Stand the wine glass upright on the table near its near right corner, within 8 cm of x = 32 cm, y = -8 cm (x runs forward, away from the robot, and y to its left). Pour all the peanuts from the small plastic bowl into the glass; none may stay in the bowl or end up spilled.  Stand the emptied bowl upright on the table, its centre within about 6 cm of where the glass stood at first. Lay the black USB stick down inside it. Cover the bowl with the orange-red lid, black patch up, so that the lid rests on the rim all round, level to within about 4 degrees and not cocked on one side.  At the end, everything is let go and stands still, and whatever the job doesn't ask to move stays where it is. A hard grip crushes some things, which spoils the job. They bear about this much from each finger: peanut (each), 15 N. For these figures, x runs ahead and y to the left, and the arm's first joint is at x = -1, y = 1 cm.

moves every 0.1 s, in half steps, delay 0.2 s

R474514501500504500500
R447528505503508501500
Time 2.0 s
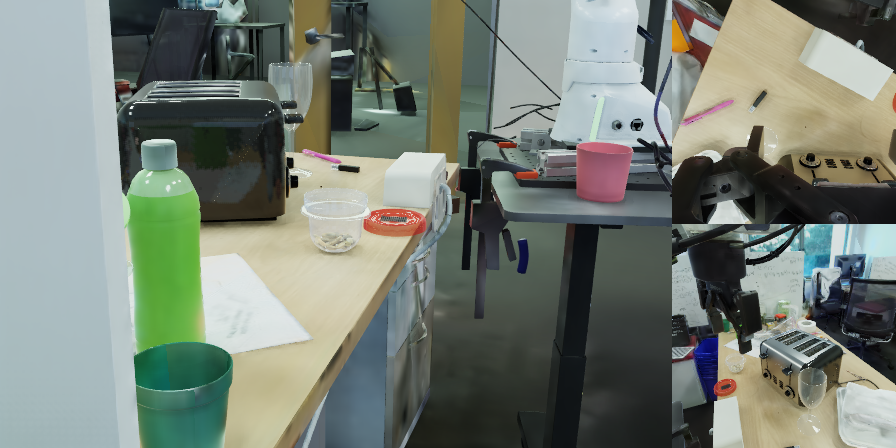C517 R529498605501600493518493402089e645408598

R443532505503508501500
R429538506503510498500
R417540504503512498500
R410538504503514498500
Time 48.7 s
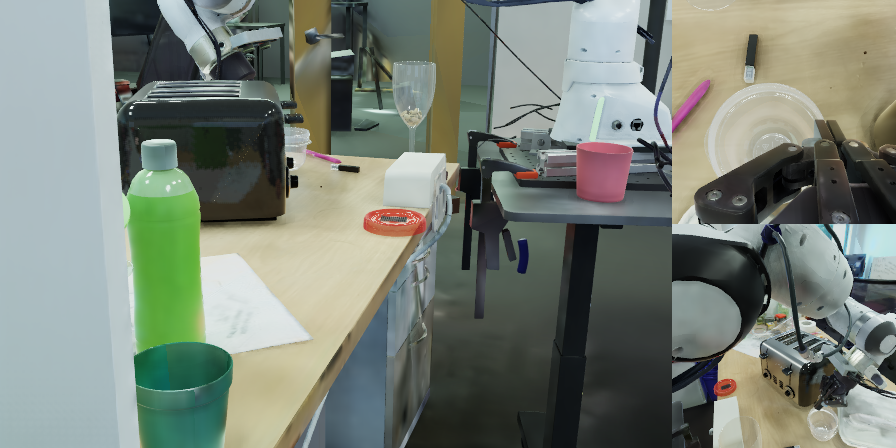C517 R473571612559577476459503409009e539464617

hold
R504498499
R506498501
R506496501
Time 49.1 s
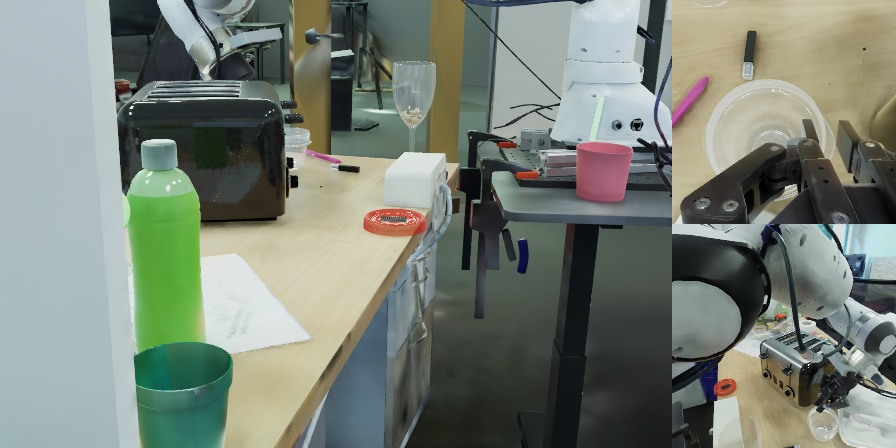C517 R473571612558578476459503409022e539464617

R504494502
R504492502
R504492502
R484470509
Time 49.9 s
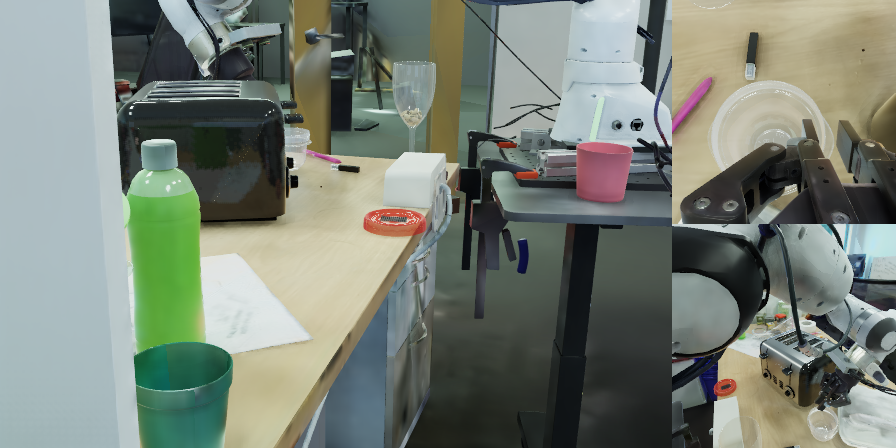C517 R472568613557579477458504409022e540462617

R544460511515510514500
R581476507517512515500
R580488503514510513500
R590506503517512517500
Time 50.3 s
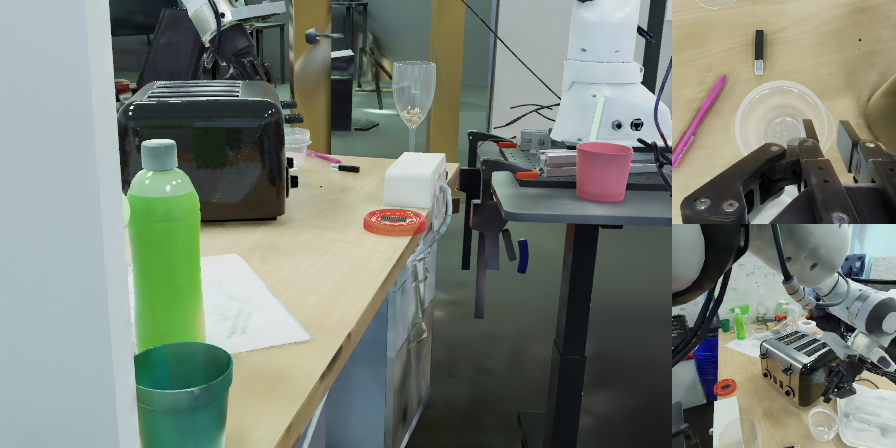C517 R471559615549585481453507412022e545449617

R596518502519512521500
R583518501518510519500
R583526501520510518500
R573530503520508518500
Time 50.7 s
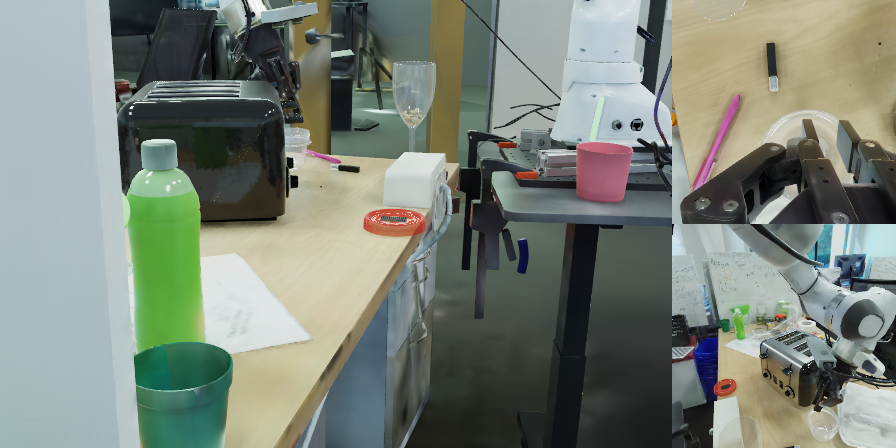C517 R482561616540591485446510417022e554434616

R561534504519506516500
R548528506516502513500
R535522505515500511500
R523516506512498511500
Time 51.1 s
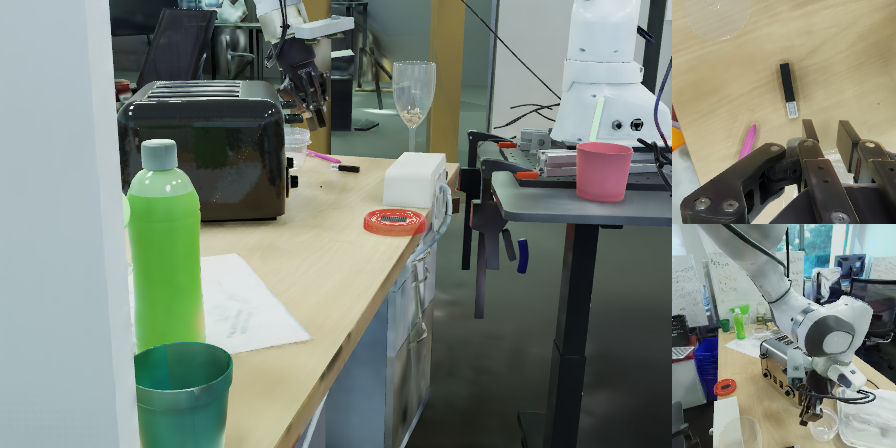C517 R493567616531595490439512422022e562425614

R513512505511498509500
R508508504510496508500
R502506503512496506500
R499504503511494505500
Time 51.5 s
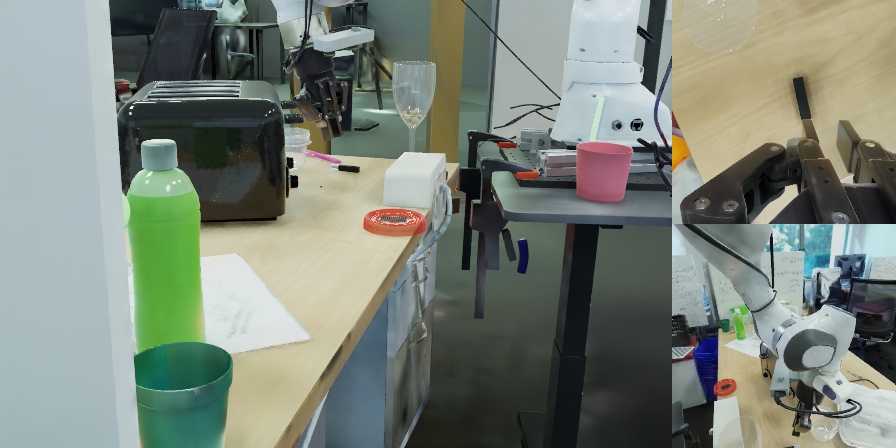C517 R499572616526596493435512425022e564423613

R498504501509494506500
R498504501509494506500
R497502502509494506500
R492498503508494504500
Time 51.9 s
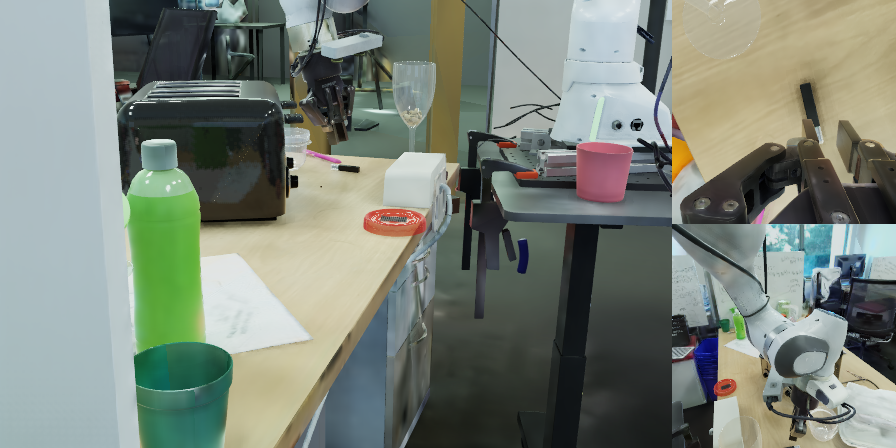C517 R502574617524597495434512426022e565422613

R488494501507492503500
R484492501506492501500
R481490501506492501500
R481492501506492501500
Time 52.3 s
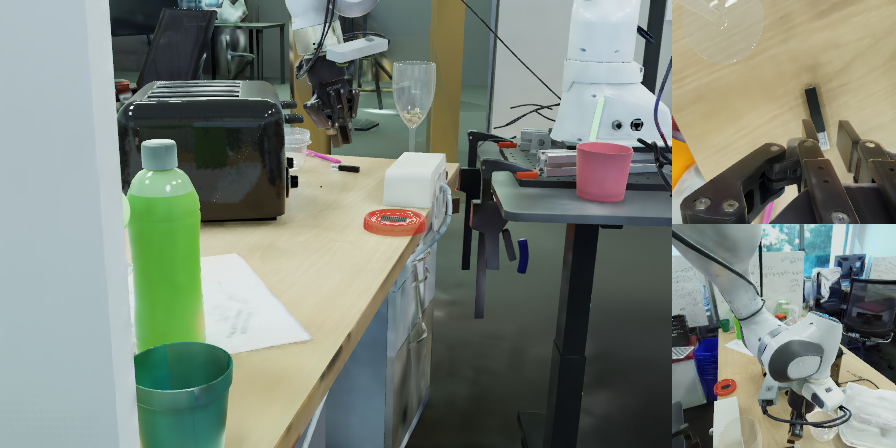C517 R503575617523597496433512427022e565421612

R483492500504494502500
R486496500
R490498502
R492502503
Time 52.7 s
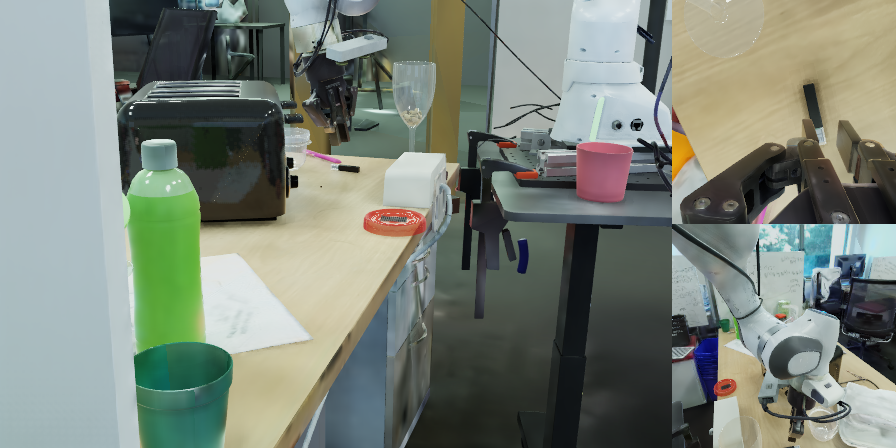C517 R502574617522598498435513425022e566421612

R497502502
R498504501
R500504500
R502504499
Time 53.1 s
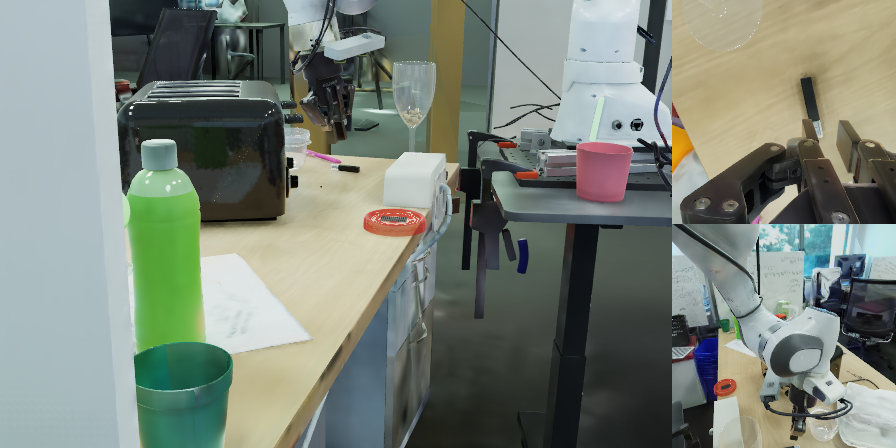C517 R501573617521598499435513425022e566421611

R502504499
R502504499
R502504499
R500504500
R499504498
R499504498
R497504499
R497504499
hold
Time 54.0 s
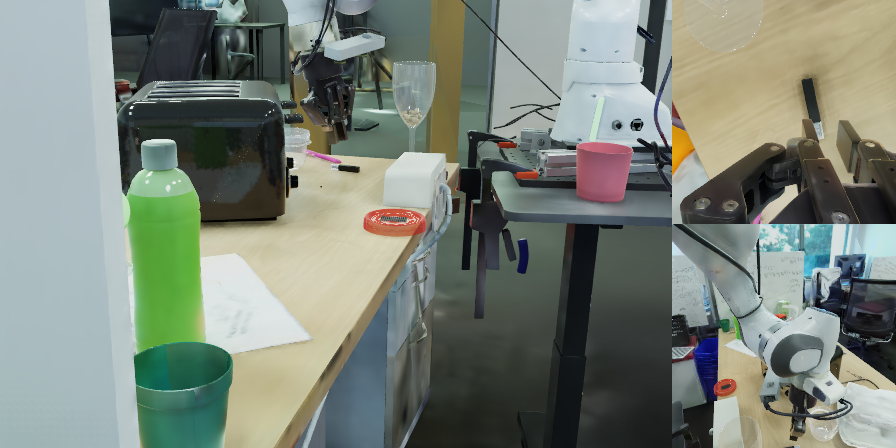C517 R501573617522598499435513425022e566421611

hold
hold
hold
hold
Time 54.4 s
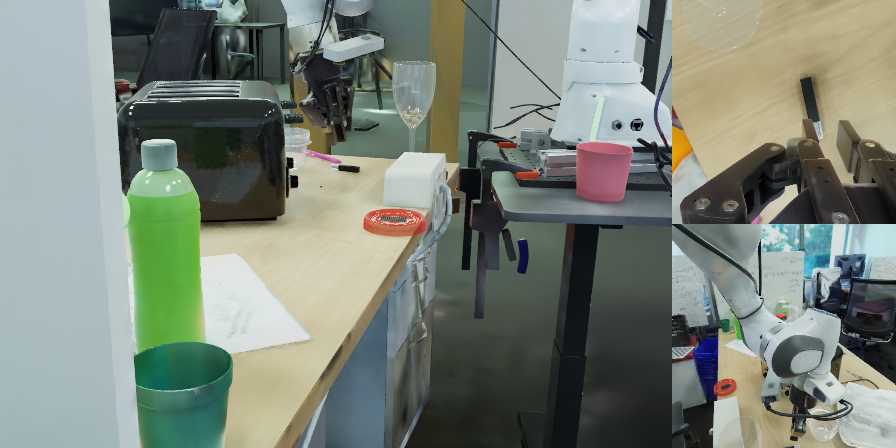C517 R501574617522598499435513425022e565422612

R508518502
R514532503500498500500
R515536504
R513542505
R508540504
R507534503
R504530502
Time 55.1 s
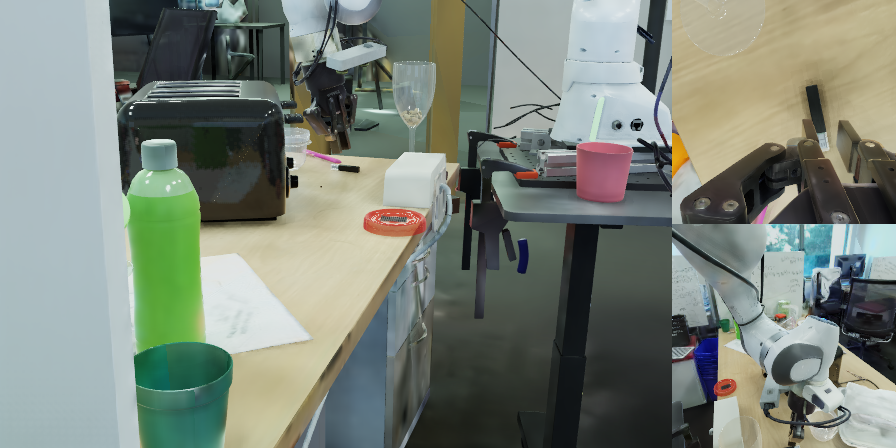C517 R503579617523597499436514424022e563424613

R501518502
R501516502
R501516502
R501518502
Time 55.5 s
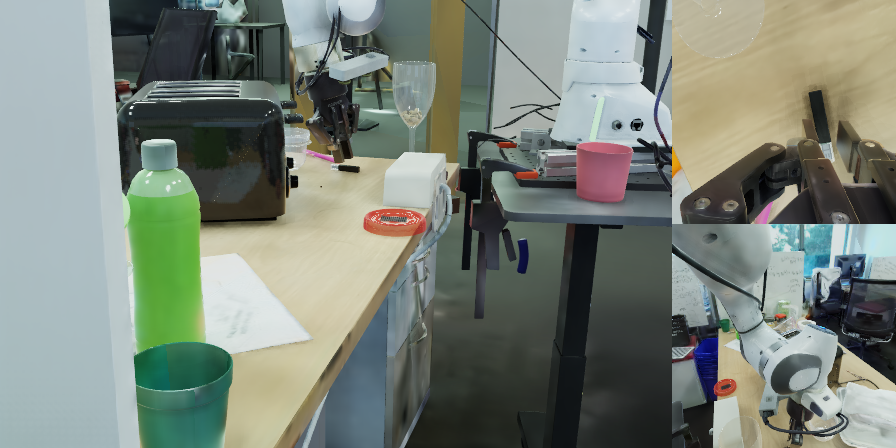C517 R504582617524597498436514424022e561426614

R501518502
R501518502
R501514502
R498510501
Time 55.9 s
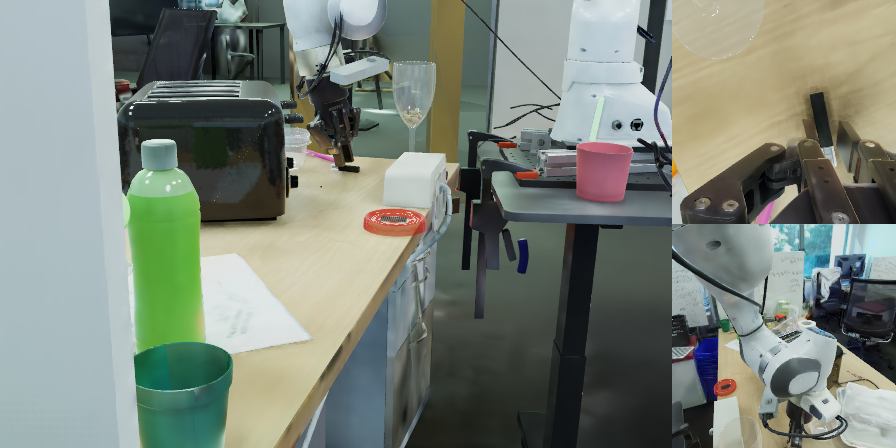C517 R505585617523597498436514424022e560427614

R498506501
R497504502
R497502502
R497502502
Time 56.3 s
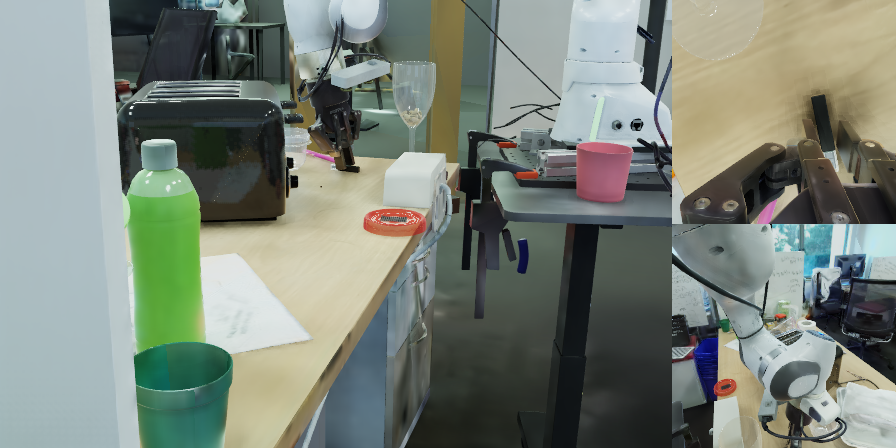C517 R505585617523597498436514424022e559428614

hold
hold
R505502497
R506500498
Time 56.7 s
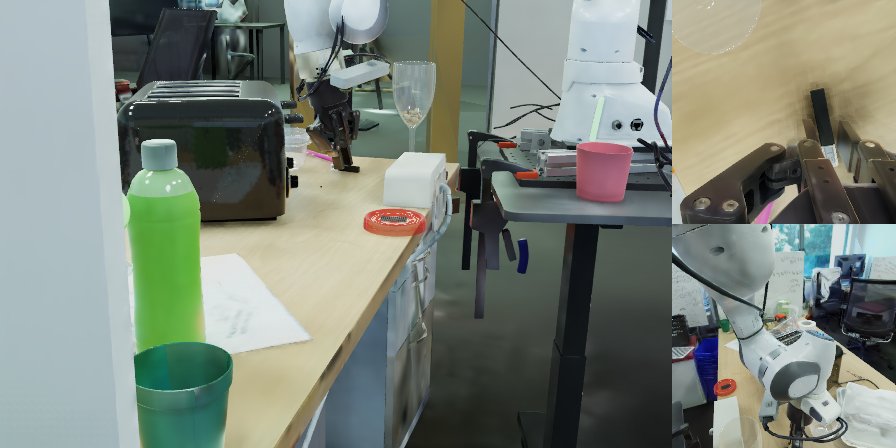C517 R504586618522598499436513424022e559428614

R504498499
R503498501
hold
hold
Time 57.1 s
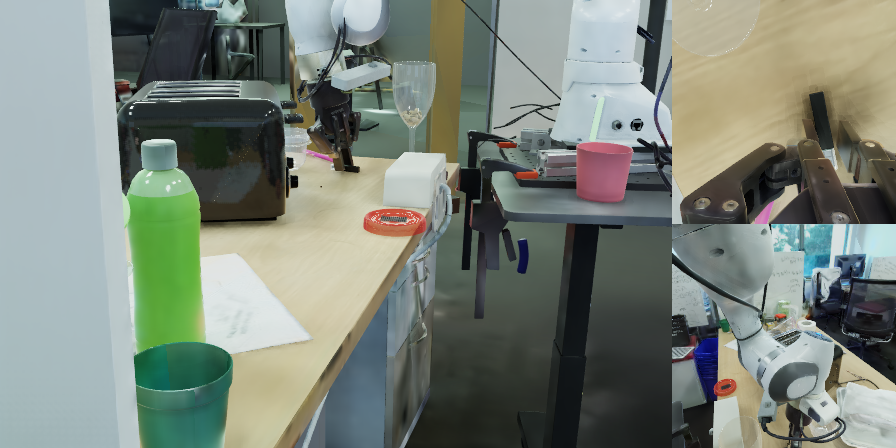C517 R504586617522598499436513424022e559428614

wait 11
R502496499500500500478
R502496499500500500478
R502496499500500500479
R502498499499500498490
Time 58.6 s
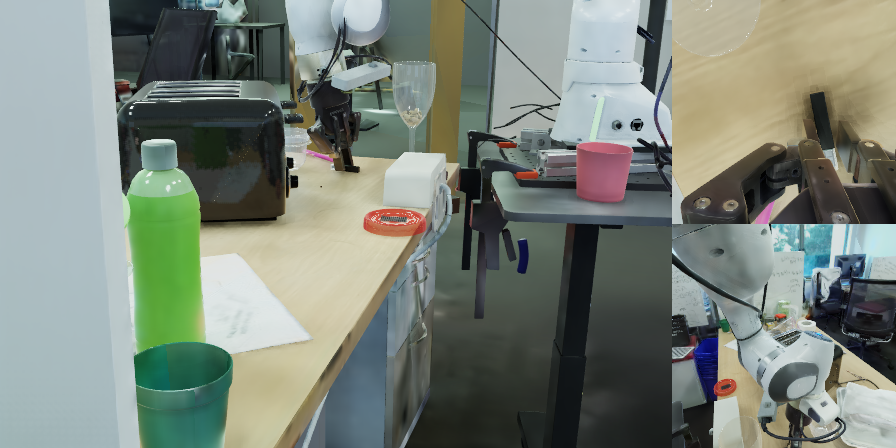C517 R504586617522598499436513424016e559428614

R502498499499500498490
R502498499499500498490
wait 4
R493466500
R486432500
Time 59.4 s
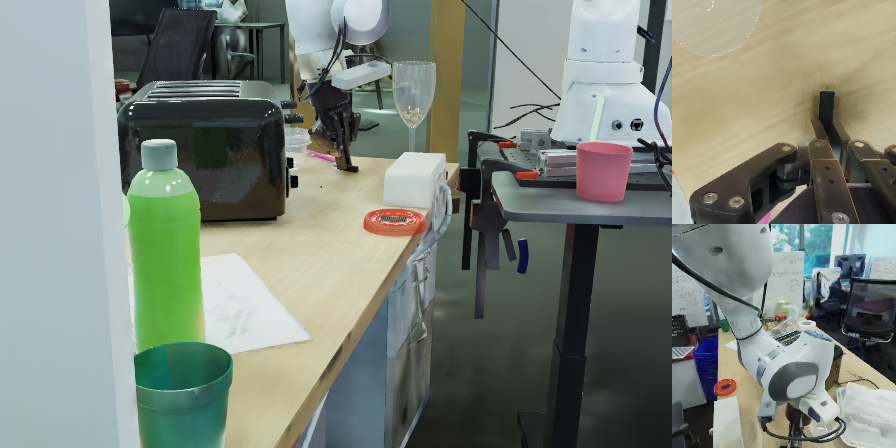C517 R504586617522598499436514424010e560427613

R474394501
R467368501
R450360501497502507490
R433364502496502512490
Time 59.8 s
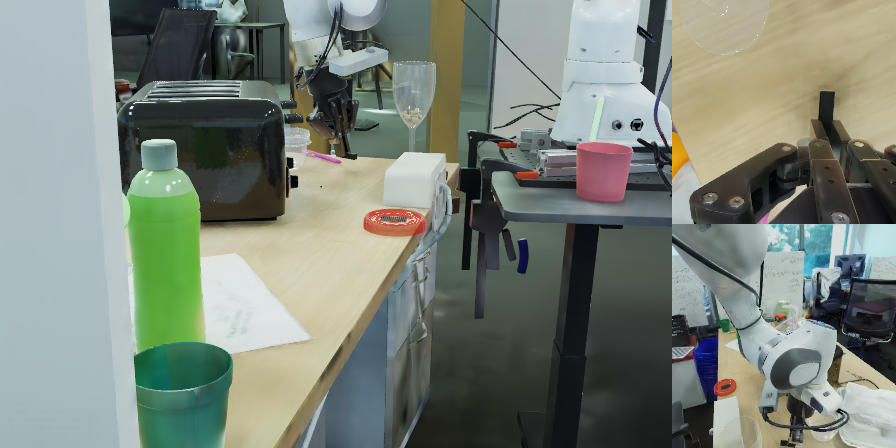C517 R503574618523597501436516425010e565422612

R417406506496504519490
R411448508496504522490
R414486506493504522490
R423506505494504519490
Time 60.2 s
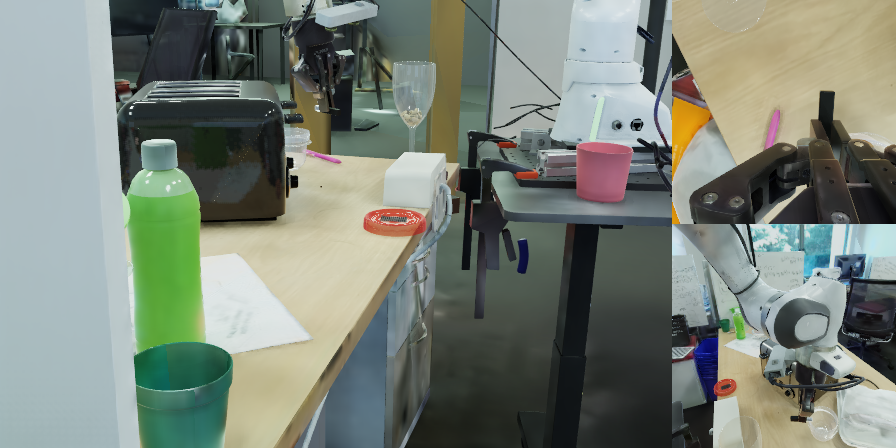C517 R494557619516599503434513426010e573415609

R431522502493504517490
R435534501492504513490
R440540501494504512490
R442542501492504510490
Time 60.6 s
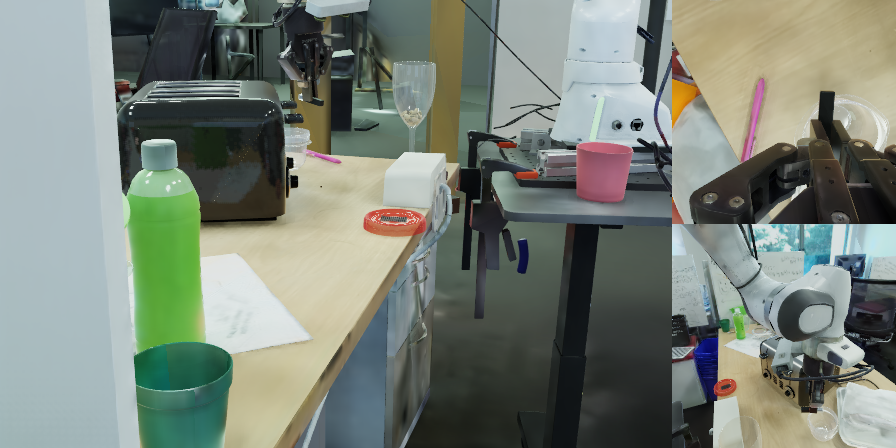C517 R487554621507600503433507427010e574415609

R447540500494504509490
R451538503494504509490
R452534504496504508490
R453534506496504508490
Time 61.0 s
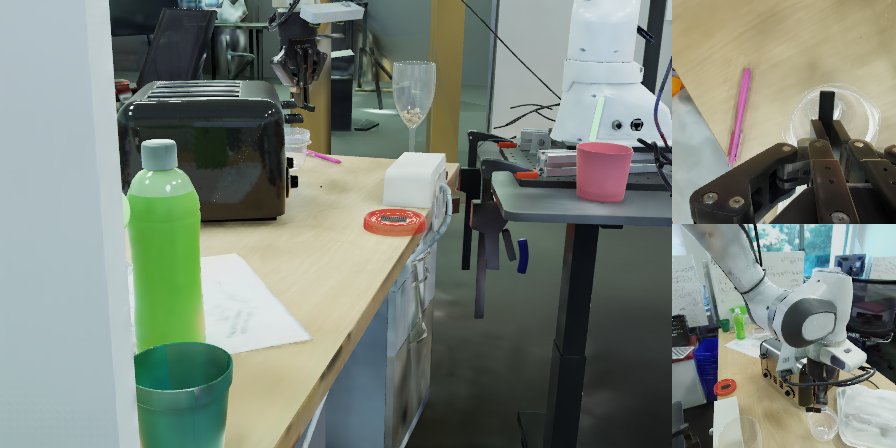C517 R483557621504600502432504427010e571416610

R455532505496504508490
R459530504496504505490
R465526502496504505490
R468524503496504505490
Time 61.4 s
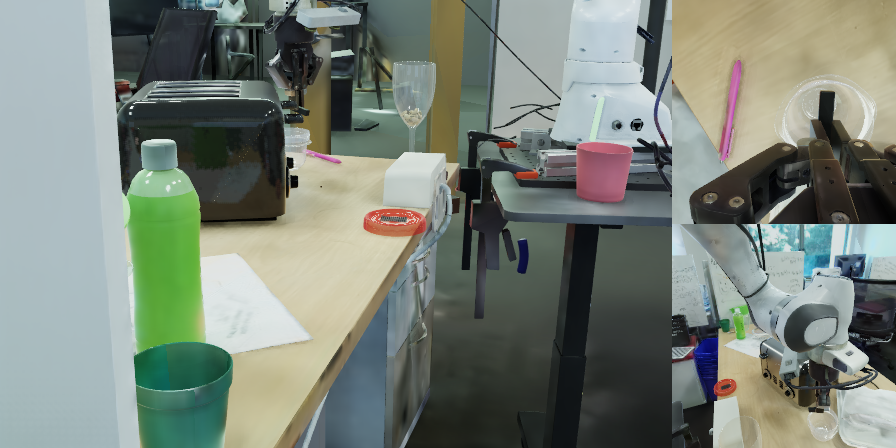C517 R481558621502600501432502427010e570418611

R471522503496504505490
R471522503498504504490
R472522502497504502490
R477520502
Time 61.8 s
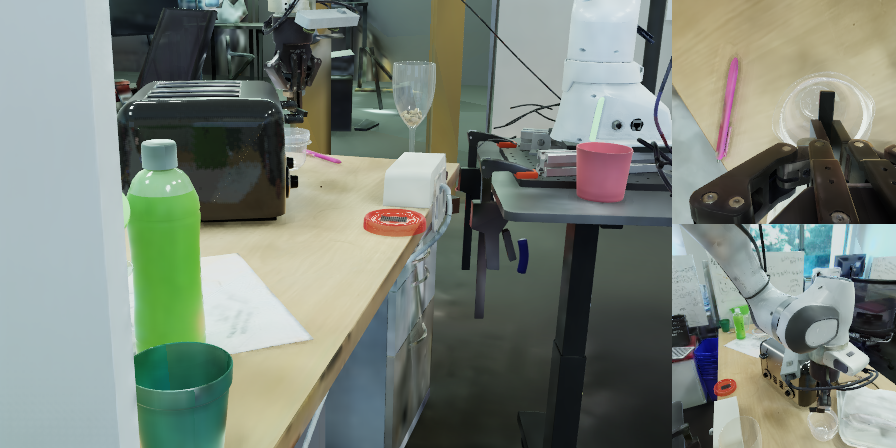C517 R480559621501600501432502427010e569419611

R480516499
R489510498
R495502496
R501496497
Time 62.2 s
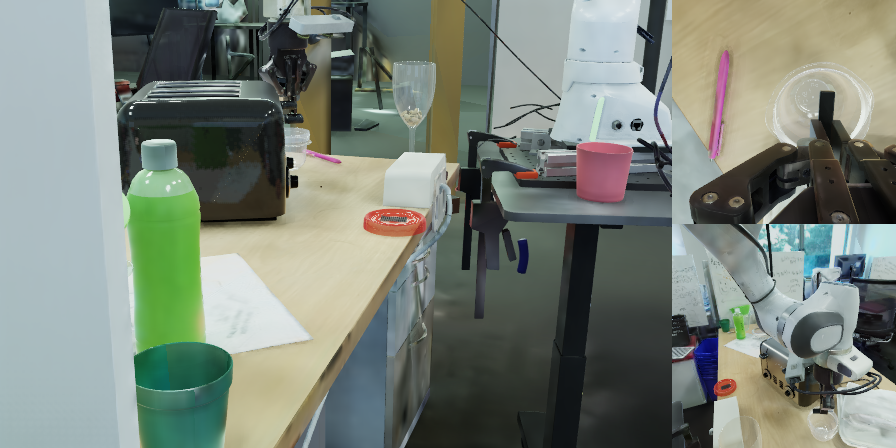C517 R477562622500600500431500428010e566421612

R502492496
R505492497
R506494498
R506494501
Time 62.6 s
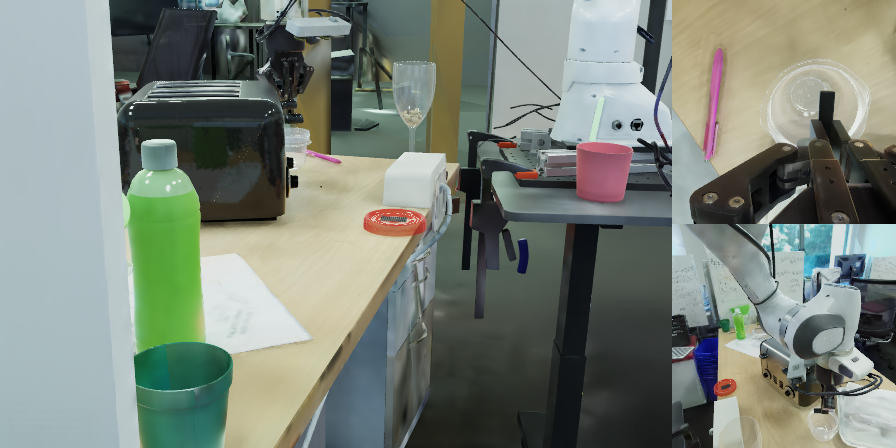C517 R476562622500600499430500428010e565421612

R507494503
R507494503
R506494501
R507494500
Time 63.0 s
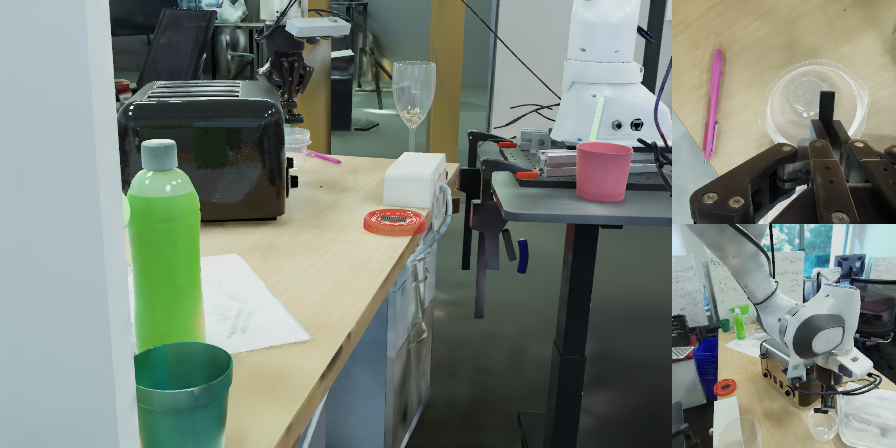C517 R476562621500600500430500428010e565421612

R506494498
R509496499
R509498499
R509500499
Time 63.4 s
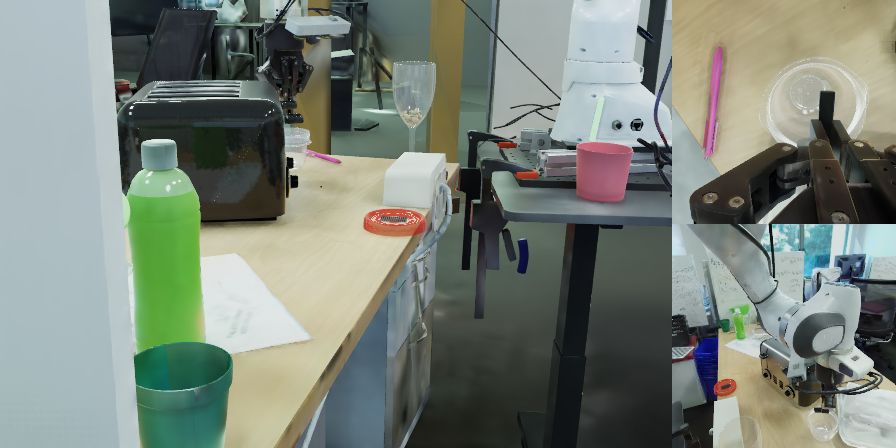C517 R476562622500600500430500428010e566421612

R506500498
hold
hold
hold
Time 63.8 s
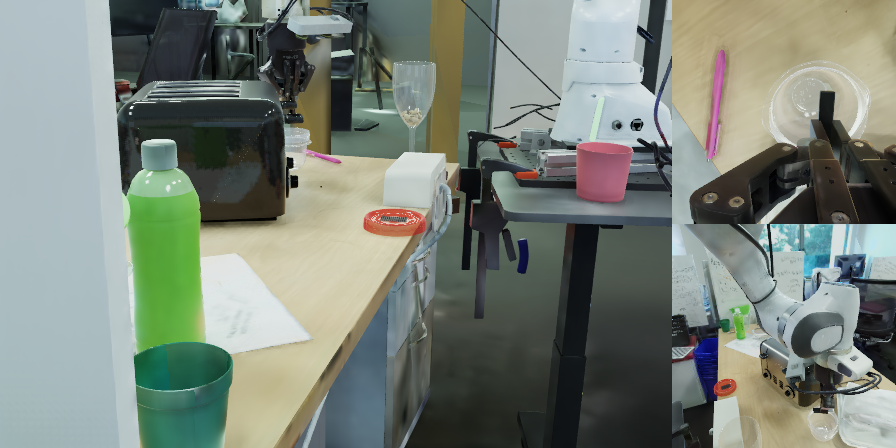C517 R477561621500600500430500428010e566421612

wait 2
R498520501
R497538502
R497556502
R492570503
R486564505
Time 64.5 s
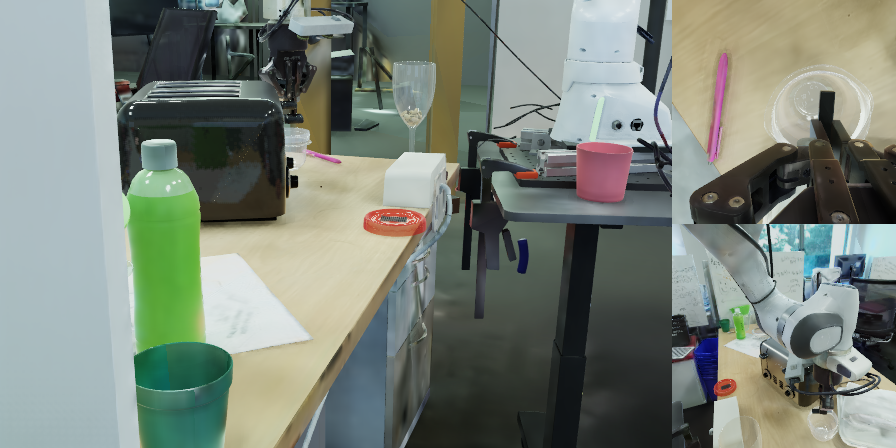C517 R478562621501600500431501428010e566421612

R483564504
R481560504
R479554505
R477544506
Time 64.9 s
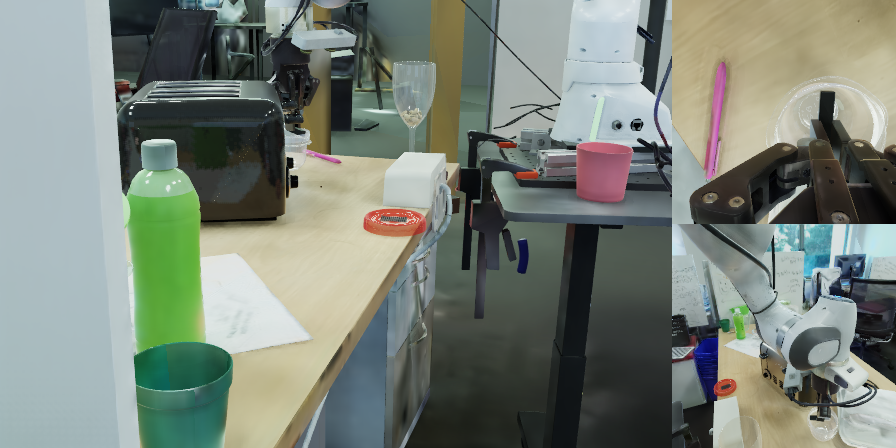C517 R479569621502600499430501428010e563424613

R476542507
R476540507
R474542508
R474544508
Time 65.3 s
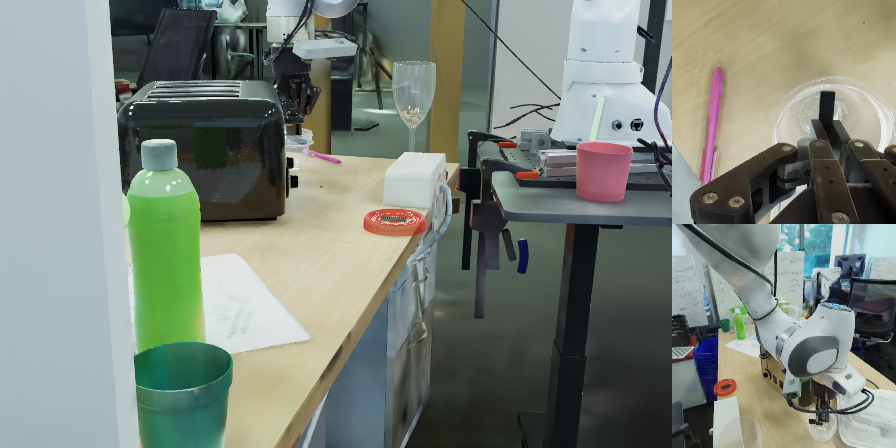C517 R480573621502600498430500428010e561426613

R474546508
R474544508
R474538508
R474532508
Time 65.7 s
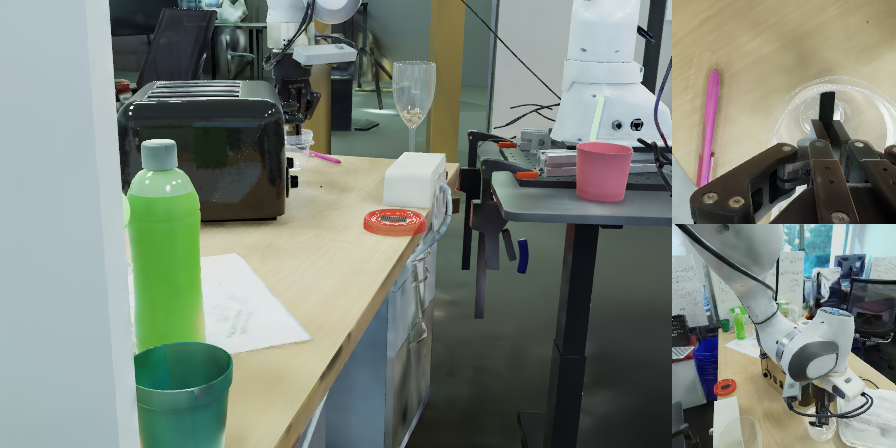C517 R480575621502600498430500428010e560427613

R476526507503498505490
R476524507503498505490
R480522506
R486518505
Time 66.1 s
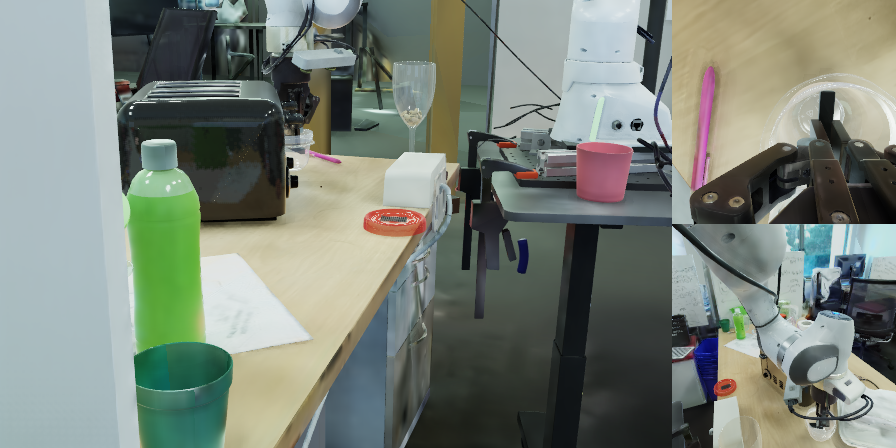C517 R479577621501600499431500428010e558428614

R491510501
R496502501
R500496500
R502492499
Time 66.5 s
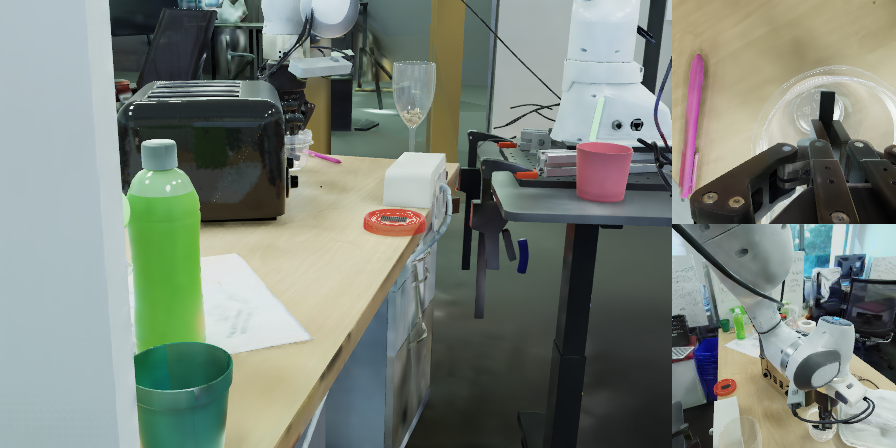C517 R476580622500600499431500427010e556431615

R503492498
R504494499
R504494499
R504494499
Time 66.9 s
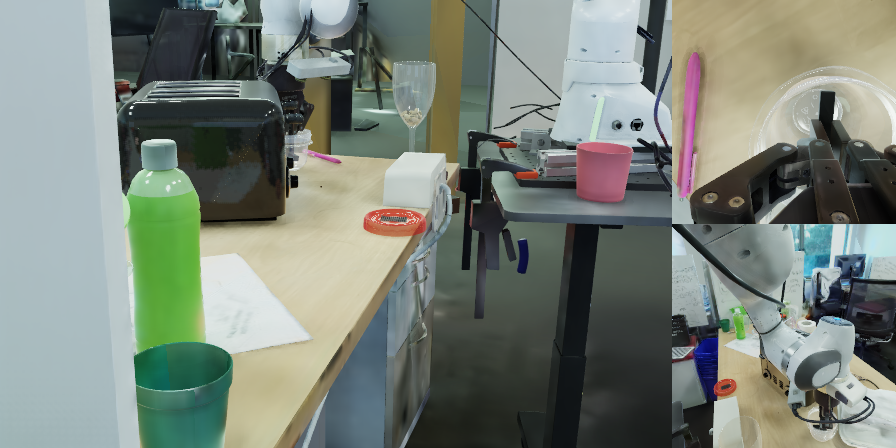C517 R476580622500600500431500428010e556431615

R504494499
R504494499
R504494499
R506494498
R506494498
R506496498
R508498497
R508500497
R506500498
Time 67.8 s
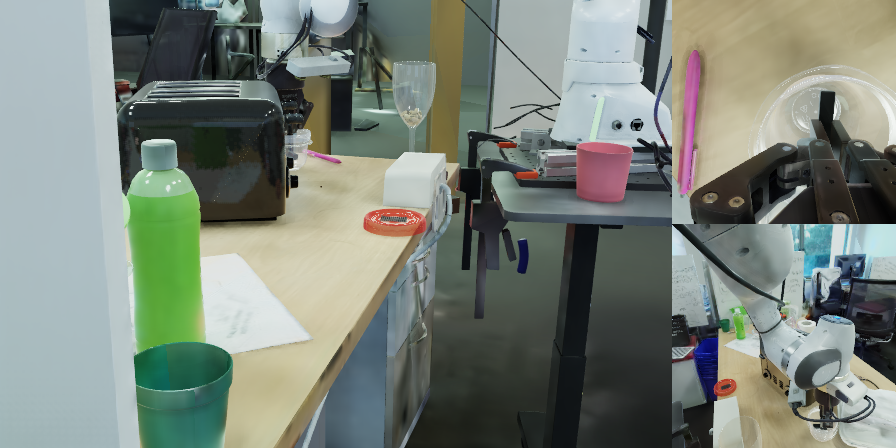C517 R476579622499600500431499428010e556431615

hold
hold
hold
hold
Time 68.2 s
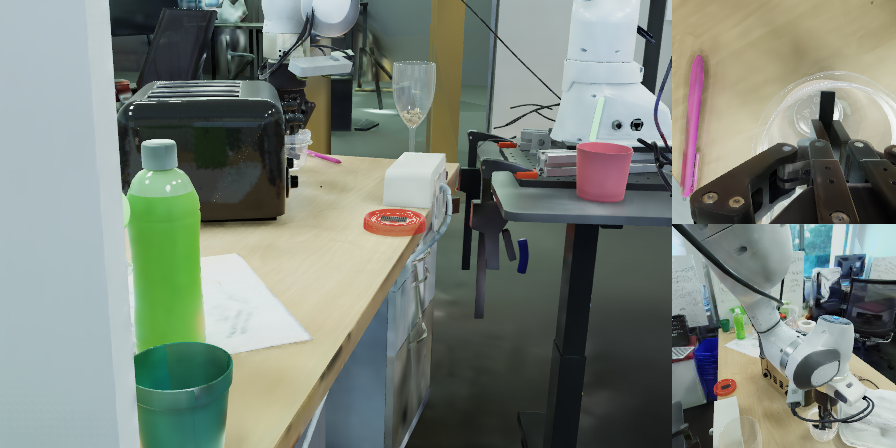C517 R477579622500600500431500428010e557431614

R500500500500500500514
R500500500500500500509
R500500500500500500509
hold
hold
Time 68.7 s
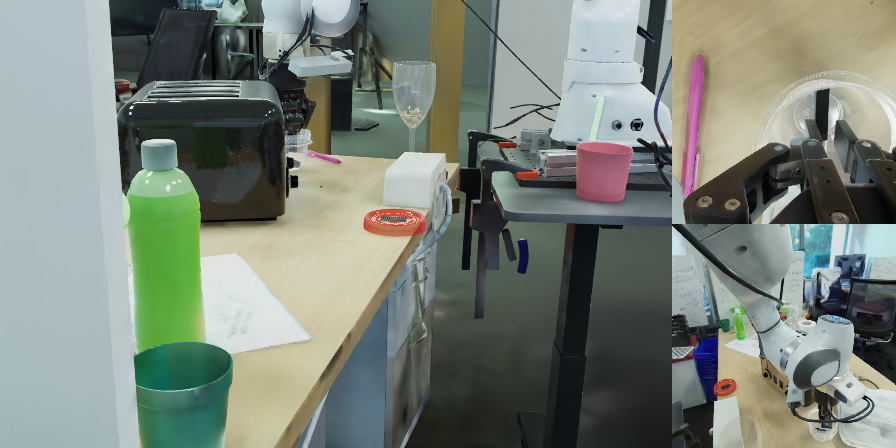C517 R477579622500600500431500428019e557430614

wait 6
R500466500
R500434500
R503396498
R507372495
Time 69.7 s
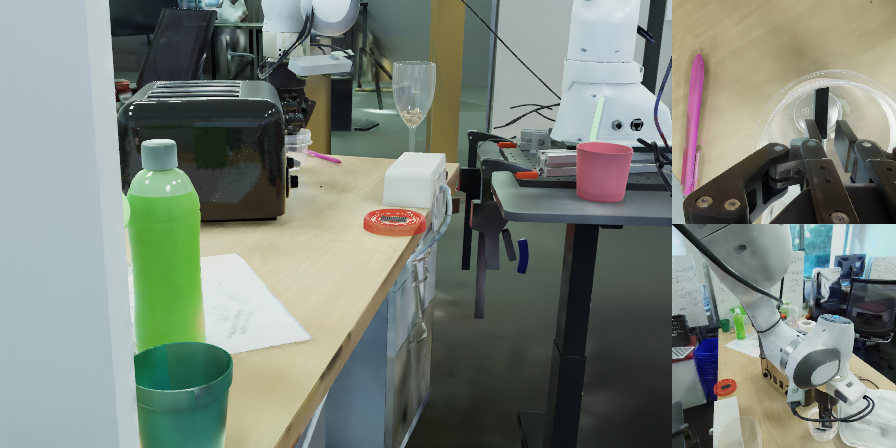C517 R476577622500600500431500428018e559428614

R526386475497506499500
R546412454496512501500
R557442439494514499500
R565468428494516499500
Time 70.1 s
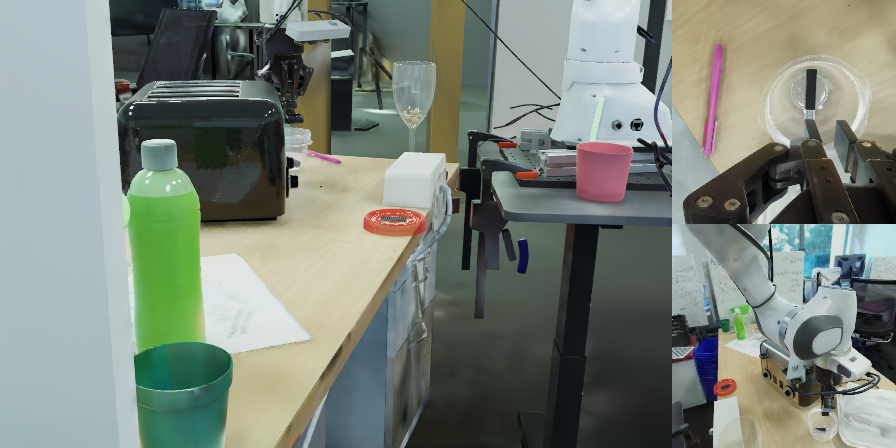C517 R476561621500600502431501428018e566421611

R566482423494516499500
R565488418496518501500
R545492435494514502500
R542490434493514505500
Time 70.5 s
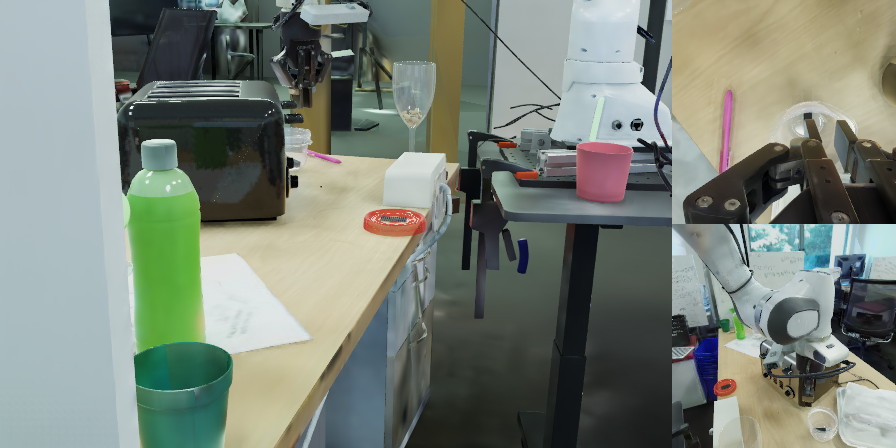C517 R486556611501600502426503433018e574414606

R541490433493516505500
R544490423495518506500
R533490436496514505500
R534492430496514505500
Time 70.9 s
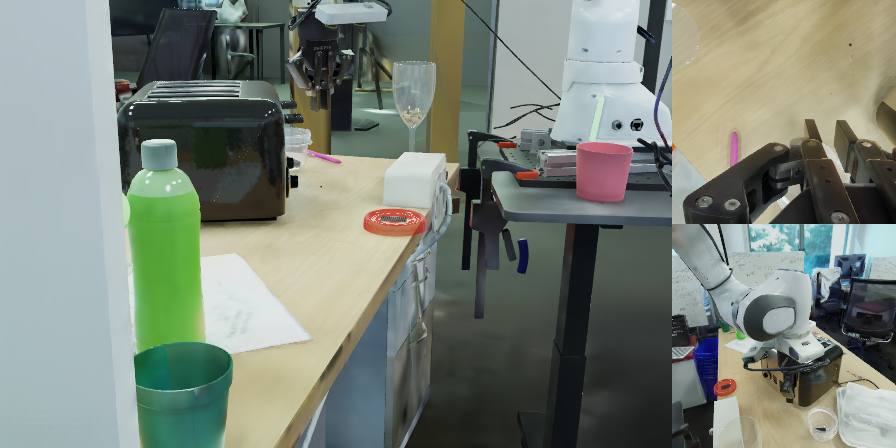C517 R494556602502600502422503438018e579411602

R535492427496514505500
R536496419495516506500
R525496434495514506500
R525498431495514506500
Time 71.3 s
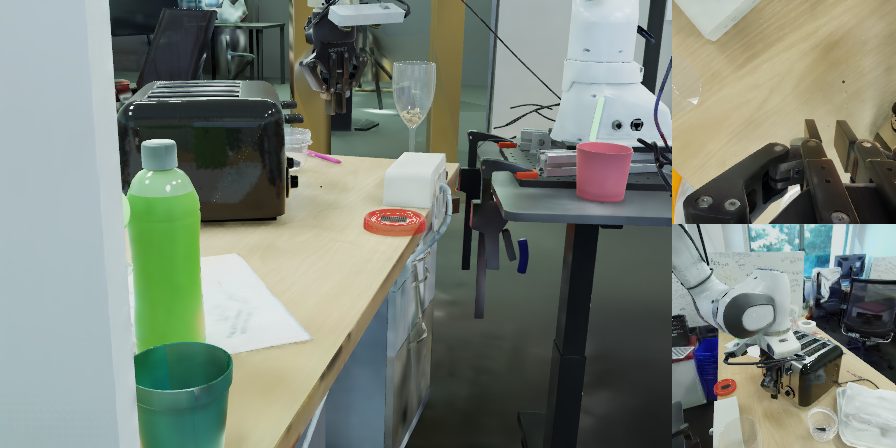C517 R501556592502600502418503443018e582409599

R524500425495516503500
R526504414495516503500
R515500431495512503500
R514504429495512506500
